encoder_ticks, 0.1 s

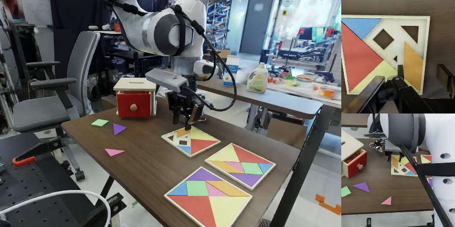R joints 8 48 -8 -95 9 143 -1, 675 19 30, 0 0 -100, 6 100 0, 52. Camera 249 -348 318, 65 64 -41, 71 -70 4
2143,2597,1961,972,2150,3675,2040,52

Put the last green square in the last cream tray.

2202,2472,1965,765,2130,3757,2023,53
